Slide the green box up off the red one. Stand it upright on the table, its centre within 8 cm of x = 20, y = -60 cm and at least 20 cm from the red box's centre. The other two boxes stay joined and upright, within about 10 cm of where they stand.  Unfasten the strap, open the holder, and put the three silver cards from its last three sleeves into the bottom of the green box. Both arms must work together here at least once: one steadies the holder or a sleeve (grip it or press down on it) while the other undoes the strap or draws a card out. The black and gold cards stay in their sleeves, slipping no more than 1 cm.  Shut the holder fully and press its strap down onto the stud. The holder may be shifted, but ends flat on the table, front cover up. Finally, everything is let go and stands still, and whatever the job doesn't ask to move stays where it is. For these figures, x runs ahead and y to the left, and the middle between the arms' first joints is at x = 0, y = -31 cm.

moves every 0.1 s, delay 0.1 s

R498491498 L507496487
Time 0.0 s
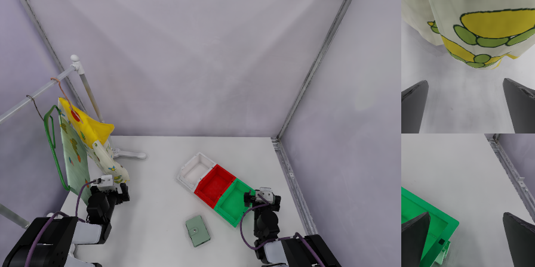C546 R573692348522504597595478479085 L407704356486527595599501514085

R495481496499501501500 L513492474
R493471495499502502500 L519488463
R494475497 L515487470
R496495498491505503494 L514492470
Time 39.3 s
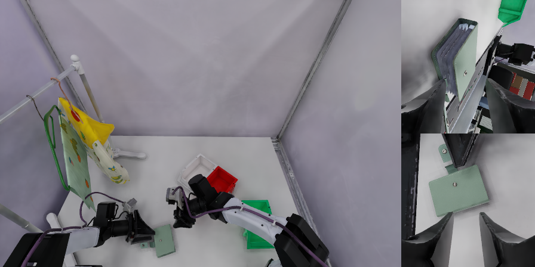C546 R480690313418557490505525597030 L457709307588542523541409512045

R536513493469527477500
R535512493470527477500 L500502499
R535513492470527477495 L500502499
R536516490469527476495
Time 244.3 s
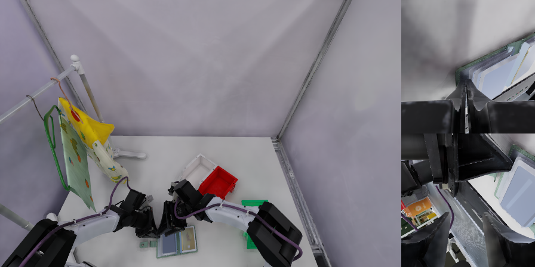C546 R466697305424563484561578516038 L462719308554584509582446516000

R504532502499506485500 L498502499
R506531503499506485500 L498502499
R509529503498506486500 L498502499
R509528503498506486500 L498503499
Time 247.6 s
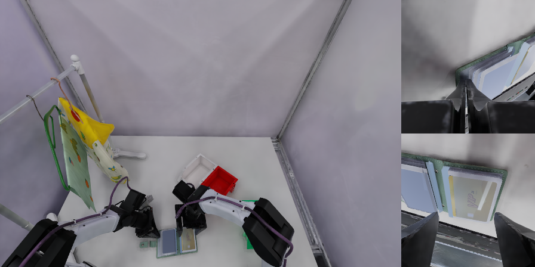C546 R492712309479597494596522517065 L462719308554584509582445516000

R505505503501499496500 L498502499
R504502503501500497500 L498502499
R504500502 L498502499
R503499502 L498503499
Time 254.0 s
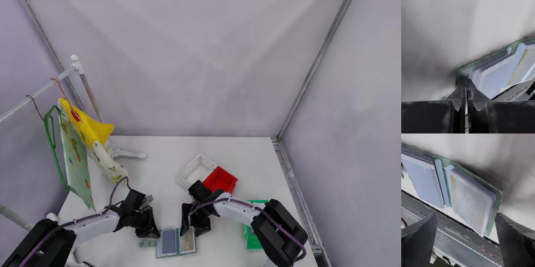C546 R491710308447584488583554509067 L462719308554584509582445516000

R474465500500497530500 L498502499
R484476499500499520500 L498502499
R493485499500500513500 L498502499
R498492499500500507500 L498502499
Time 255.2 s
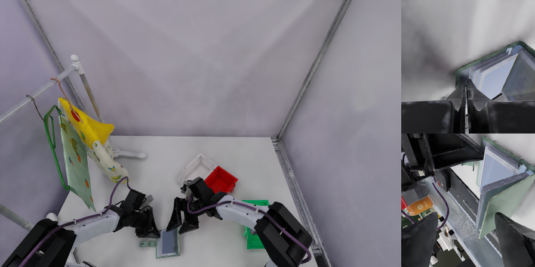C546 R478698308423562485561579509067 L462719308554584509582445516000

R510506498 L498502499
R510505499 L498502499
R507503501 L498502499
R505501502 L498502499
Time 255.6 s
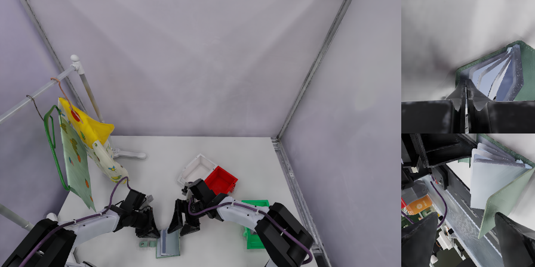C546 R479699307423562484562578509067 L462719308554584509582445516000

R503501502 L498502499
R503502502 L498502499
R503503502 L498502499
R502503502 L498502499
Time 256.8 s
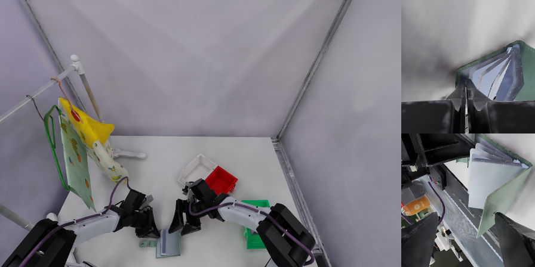C546 R480699307424563485562578510067 L462719308554584509582445516000

R489503500500500500491 L498502499
R485505500500500500484 L497502499
R481506500499500501490 L498502499
R481505501499500501493 L498502499
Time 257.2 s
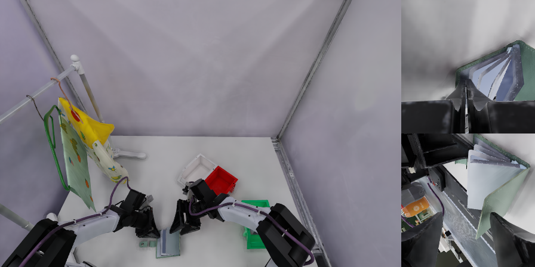C546 R479701307424564486563577510049 L462719308554584509582445516000

R480505501500500502489 L498502499
R479503502501500502489 L498502499
R478503503501500502492 L498502499
R480502503 L498502499
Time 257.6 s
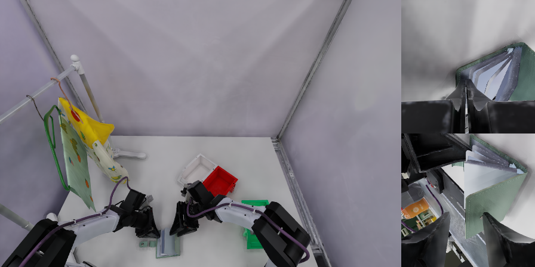C546 R478702306425564485564577509038 L462719308554584509582446516000

R481503503501500502491 L498502499
R482505503501500501491 L498502499
R480506502502500501493 L499502499
R481504502 L499502499
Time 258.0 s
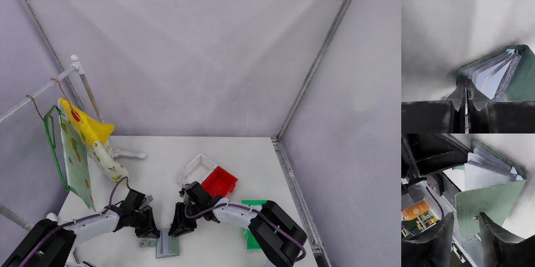C546 R476704306425565485564576509029 L461719308554584509582446516000

R484503503 L499502499
R487503503 L499502499
R488503503 L499502499
R488503503 L499502499
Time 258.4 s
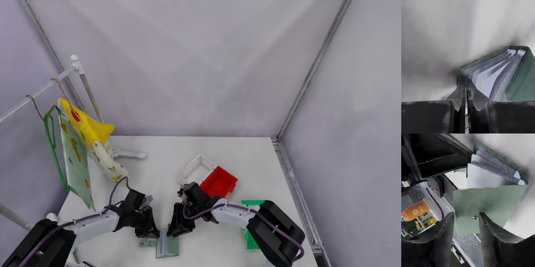C546 R475704306425564486564576509029 L461719308553584509583446516000

R488503503 L499502499
R489503503 L499502499
R493502503 L500502499
R497501503 L500502499
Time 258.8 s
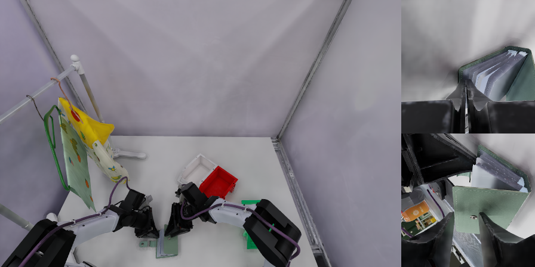C546 R472704306424564485563577510029 L461719308553584509583446517000

R499500502 L501502499
L501502499
L501502499
L501502499
L497493500500500499500
L494485500501501496500
L487478498502498492514
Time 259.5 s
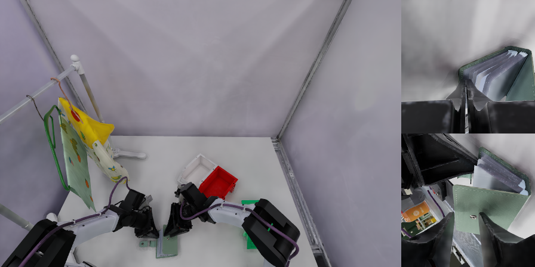C546 R472705307425564487564577510029 L461719308553584509583446516000

L483472495503494487508
R498499497499499500494 L483468491504491482513
R494502495499498499494 L486466489504491479500
R492505495499498498490 L487469487504492477514
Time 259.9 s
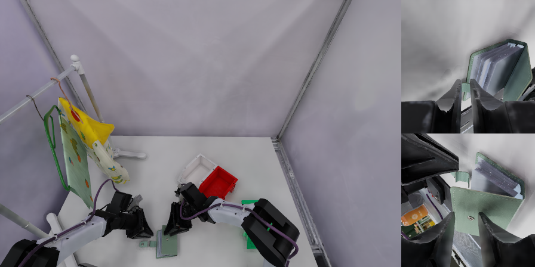C546 R471705308425565488564576511023 L452713308558579520575438523013

R492508493499499497494 L488471486504493476510
R495510493499499496491 L490476483505497476518
R498510493498500496495 L493479482506500477512
R498508495498500497500 L496481483507503478509
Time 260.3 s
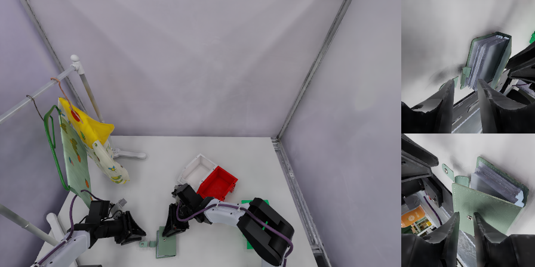C546 R469708307427567487566575512013 L445710305567567531561426528033

R500506496498500497500 L502483486506505482500
R501504496 L504485488506506484507
R501502496 L506487490506506485506
R502501495 L504490491506505485500
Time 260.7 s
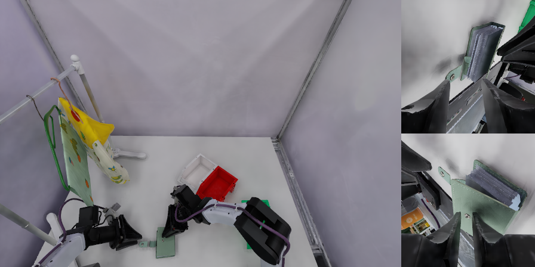C546 R468709307427568488566574512013 L443709302574559533554419525039

R502501495 L503490492506504486500
R502501495 L502490493507504486500
R502501495 L502489494507503486500
R502501496 L503488496507503488500
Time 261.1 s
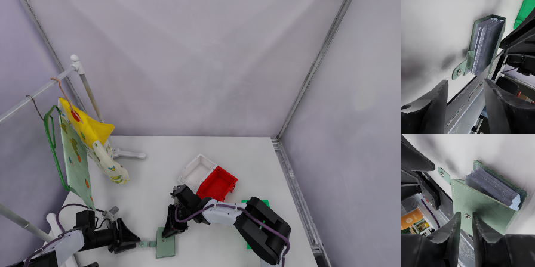C546 R468709306427568487567574512013 L442711300578553532548416523039

R502501497 L505486498506502490500
R502501497 L506484500506502491500
R501500498 L506484502504500491500
L505484502503499491500
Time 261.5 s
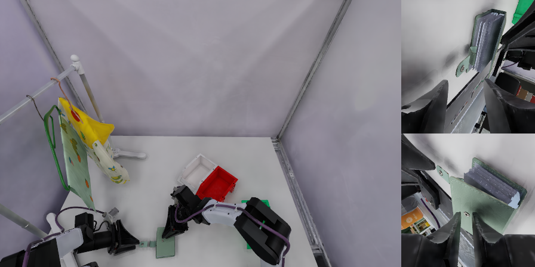C546 R468709306428568487567573511013 L442712299580551531547414519039

L505484502502499492500
L505486502502499493500
L504489503502500495500
L502492503502500496500
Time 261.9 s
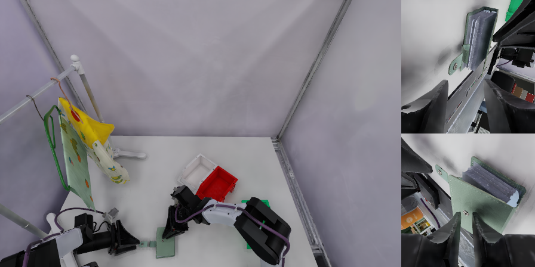C546 R469709306429569486568573511013 L443709299583546533543411518039

L501495503
L500497503
L499499503
L498500503
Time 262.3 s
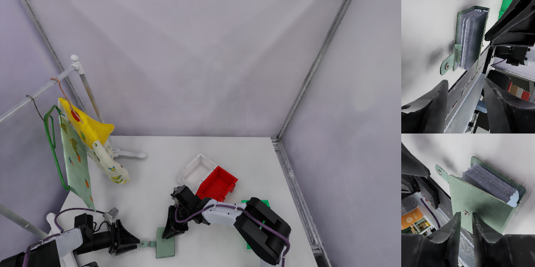C546 R469709306429569486568573511013 L444708299584544533540410518039

L498501502
L499501501
hold
hold
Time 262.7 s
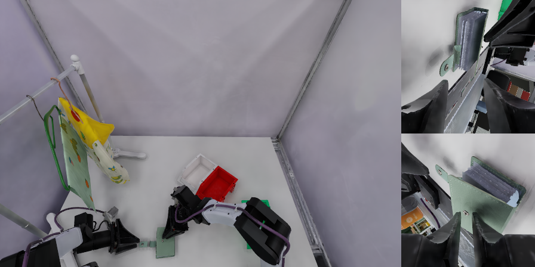C546 R469709306429569486568573511013 L443708299584543533540410518039

hold
R504501497501502496500 L499506501
R509502494502505491500 L499511502501500500500
R512504493502506488494 L500515502
R514505493503507486494 L501516503
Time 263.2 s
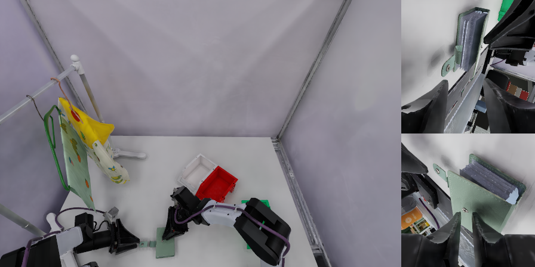C546 R469710303433573487572568510008 L443710300584543532539410519039

R512503498503506490500 L502512502504501501500
R509504502503506492500 L505509500
R507505504503505495500 L508507498
R505504504503504496500 L509506497
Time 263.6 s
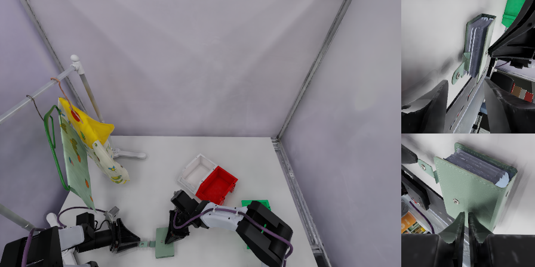C546 R471712302437577488576564509004 L443712301584544533541410516039

R505506504503503496500 L510504498
R505508503503503496500 L510502500500501499500
R505508503503503496500 L510501499
R505508503503503496500 L507501499
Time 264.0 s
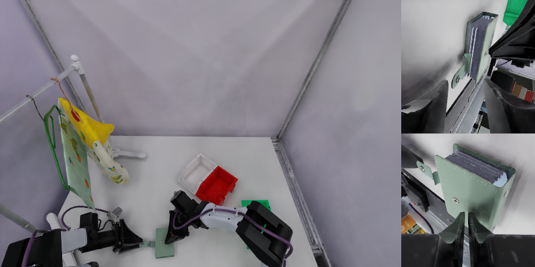C546 R471712302438577489577563509004 L446712301585543531541410516039

R505508503503503496500 L504501498
R505507502502502496500 L503501498
R505508502502502496500 L503502497
R505507502502502496500 L503501497
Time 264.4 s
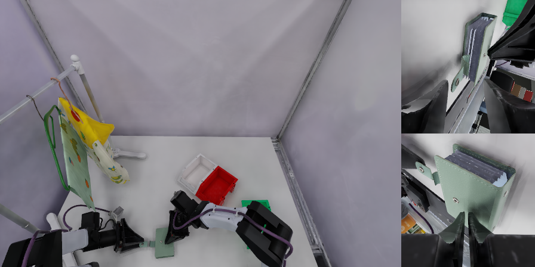C546 R471712302438577489577563509004 L446713301584543532540410516039

R505507502502502496500 L502501498
R505507502502502496500
R505507502502502496500
R505507502502502497500
